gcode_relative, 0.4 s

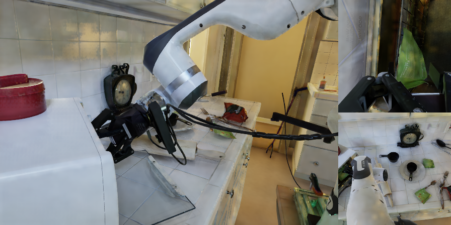R 637 266 98, 46 77 -43, 22 37 90, 55. Camera 323 639 360, 30 -90 -31, -94 -34 6

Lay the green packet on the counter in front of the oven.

G91 G1 X-0.1 Y-0.2 Z3.6 A-0.1 B0.0 C-0.1 S1.6
